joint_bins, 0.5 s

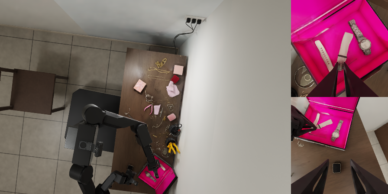R joints -26 51 56 -127 -35 -74 70, 371 -276 134, 56 -10 -82, -19 -98 0, 51. L joints 65 9 -90 47 69 -2 -48, 526 -188 68, 23 -41 -88, -87 -50 1, 13. Camera 283 426 2003, 3 -3 -100, 98 20 2

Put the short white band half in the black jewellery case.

128 128 128 128 128 128 128 134 127 129 128 126 127 128 130 74
